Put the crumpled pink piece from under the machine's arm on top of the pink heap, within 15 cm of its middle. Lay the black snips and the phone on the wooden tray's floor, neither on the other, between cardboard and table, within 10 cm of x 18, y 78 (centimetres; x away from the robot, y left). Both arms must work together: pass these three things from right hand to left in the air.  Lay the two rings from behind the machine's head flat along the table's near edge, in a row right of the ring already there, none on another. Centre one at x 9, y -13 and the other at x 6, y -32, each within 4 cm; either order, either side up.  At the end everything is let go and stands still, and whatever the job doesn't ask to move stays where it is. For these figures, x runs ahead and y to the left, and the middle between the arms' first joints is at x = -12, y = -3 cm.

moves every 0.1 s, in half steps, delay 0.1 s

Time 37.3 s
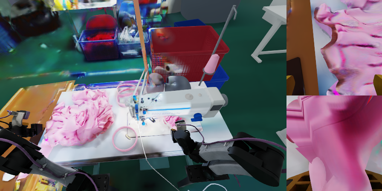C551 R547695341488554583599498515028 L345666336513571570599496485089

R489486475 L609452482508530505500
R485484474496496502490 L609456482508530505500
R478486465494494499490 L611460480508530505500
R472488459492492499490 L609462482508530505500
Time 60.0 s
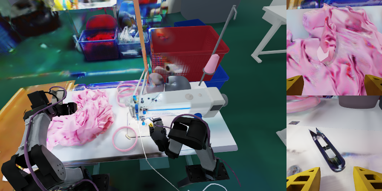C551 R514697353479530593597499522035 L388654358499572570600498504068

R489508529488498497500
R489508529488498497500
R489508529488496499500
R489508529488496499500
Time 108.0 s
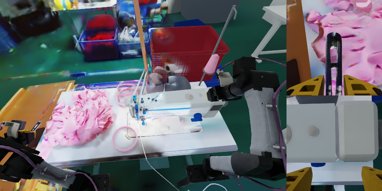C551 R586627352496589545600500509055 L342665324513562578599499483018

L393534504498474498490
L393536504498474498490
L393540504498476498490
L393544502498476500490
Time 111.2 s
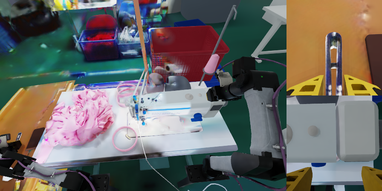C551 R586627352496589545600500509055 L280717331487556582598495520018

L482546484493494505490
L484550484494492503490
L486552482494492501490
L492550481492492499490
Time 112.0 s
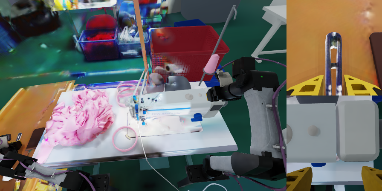C551 R586627352496589545600500509055 L279719331485556582598497520018

L492542483494494497490
L497534488496496498490
L497512494
L504512498496498496490
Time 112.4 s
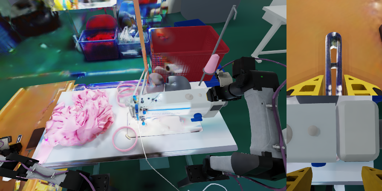C551 R586627352496589545600500509055 L277722329483556581598499522018

L504512498496498496490
L504510498
L504510498
L506510499
L504510498
L504508498
L504508498
L504508498498500498537
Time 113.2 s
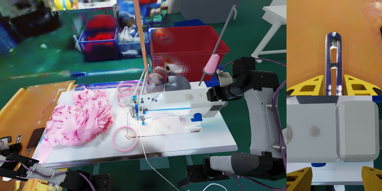C551 R586627352496589545600500509055 L277722329482557580597499522021

L504508498498500498537
L504508498498500498529
L504508500
L504508500
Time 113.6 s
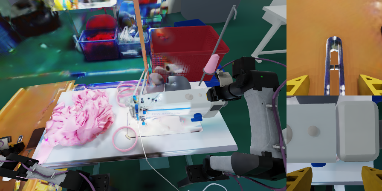C551 R586627352496589545600500509055 L277722329482557580597499523053

L504508500
L504508500
L504508500
L504506500
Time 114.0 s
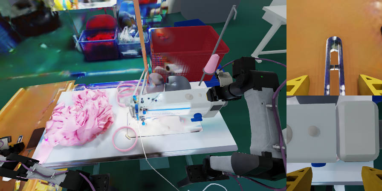C551 R586627352496589545600500509055 L277722329482557580597499523053

L504490500
L504470500
L506424501
L508376503
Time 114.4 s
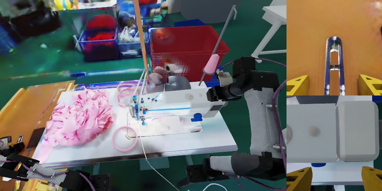C551 R586627352496589545600500509055 L277722329482557580597498523054

L527338511496502500500
L516342518501504506500
L496348520506504517500
L471362527513506528500
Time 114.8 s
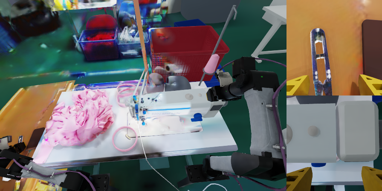C551 R586627352496589545600500509055 L283716327488565575596489525054

L498350532509506523500
L501358530510506521500
L494358532511506523500
L472356531515506532500
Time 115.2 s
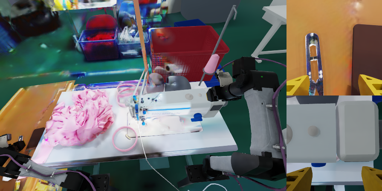C551 R586627352496589545600500509055 L287712328490567574596487525054

L500350536513506528500
L529338546509508525500
L521338545509508525500
L491338545514508534500
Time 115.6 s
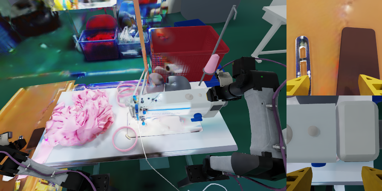C551 R586627352496589545600500509055 L294706331493569572596485523054

L472362533516506534500
L500368532513506528500
L528354537509508525500
L522350537511508525500
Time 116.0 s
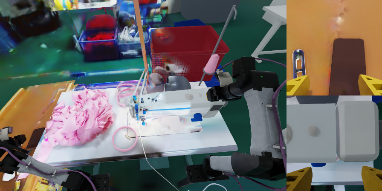C551 R586627352496589545600500509055 L298702332494571570596486523054

L500350540515508530500
L513352544515510530500
L539360545511510523500
L534368538512508521500
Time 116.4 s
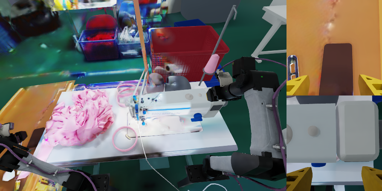C551 R586627352496589545600500509055 L302697335495572569597487521054

L537354548513512526500
L543356547515514524500
L540372537514512522500
L550374540514514520493
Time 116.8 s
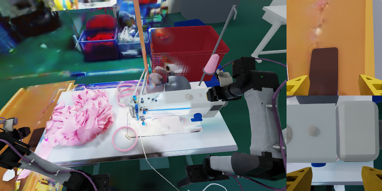C551 R586627352496589545600500509055 L309689340496573569598490516054

L557374545512516519493
L550384538514514520495
L556380540514516520500
L564380541514518520500
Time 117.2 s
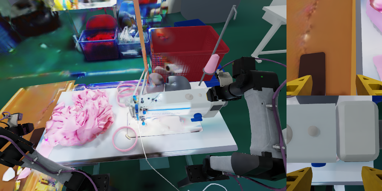C551 R586627352496589545600500509055 L318684344500574568599490511047

L549388534514516518500
L560386539516518518500
L566388540516520518500
L555394532516516518500
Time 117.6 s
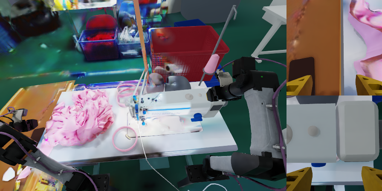C551 R586627352496589545600500509055 L327680348505575566599489505047

L562390537516520520500
L568390538516520520500
L557400531516518518500
L566398536518520518500
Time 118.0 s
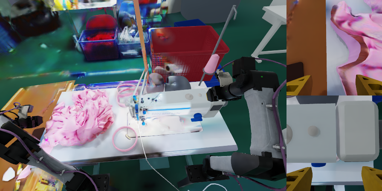C551 R586627352496589545600500509055 L335676352508576565599489500047

L570398536518522518500
L557406529518518518500
L566402536518522518500
L572404536518522518500
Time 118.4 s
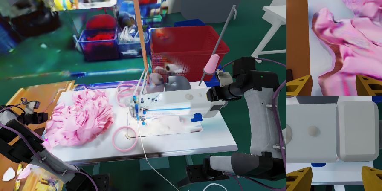C551 R586627352496589545600500509055 L344673356512576564599490493047

L559410529518518516500
L569410532518520516500
L575410535521522514500
L587412536519524514500
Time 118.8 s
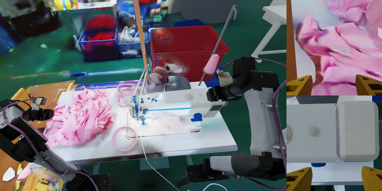C551 R586627352496589545600500509055 L353671359517577561599490486047

L596412541519526512500
L598414543519526512500
L596418539521524510500
L594422537519522510500
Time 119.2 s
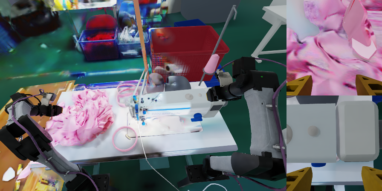C551 R586627352496589545600500509055 L369669366524578557596490472047

L594424537519522508500
L592424541521520508500
L592426539521520508500
L592428539521520506500
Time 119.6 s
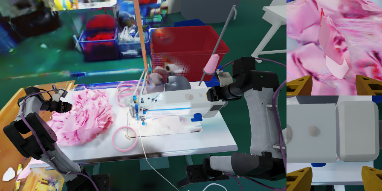C551 R586627352496589545600500509055 L383669371530580552592490462047

L590428538521520506500
L590430540522520504500
L590434540522520504500
L590436542522520502500
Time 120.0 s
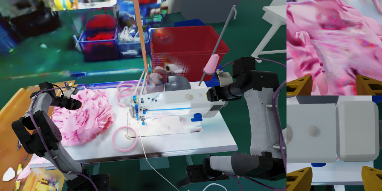C551 R586627352496589545600500509055 L397669376535581547588489453047

L588438544524520503500
L587442548524520503500
L585446554524520501500
L584450560524520501500
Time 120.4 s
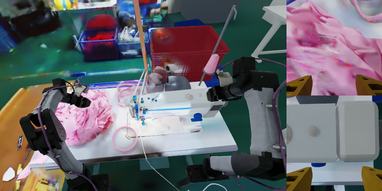C551 R586627352496589545600500509055 L409670378539582542583488445047

L581454563524520501500
L581456563524520499500
L583454564524520499500
L583454566525520497500
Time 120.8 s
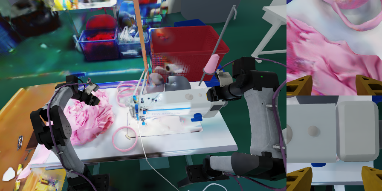C551 R586627352496589545600500509055 L422673384543582536577487437047

L585454564525520497500
L588456562525520497500
L590456560523520495500
L590456560523520495500
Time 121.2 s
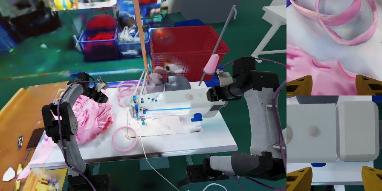C551 R586627352496589545600500509055 L435675390546583532570488430047

L592456559521520494500
L591458552517520494500
L589458548515520492500
L567454534515514492500
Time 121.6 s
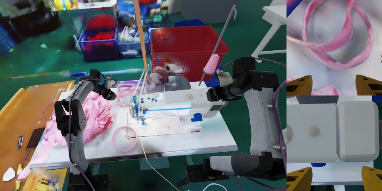C551 R586627352496589545600500509055 L448678398549583529563490423047

L559454527515514492500
L553452526515512492500
L555450532515512492500
L553452528515512492500
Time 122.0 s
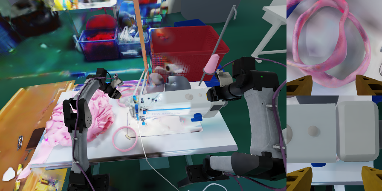C551 R586627352496589545600500509055 L455679402550583526559490420047

L548452521515512492500
L540450519513510489500
L536448520515510490500
L534446520515510490500
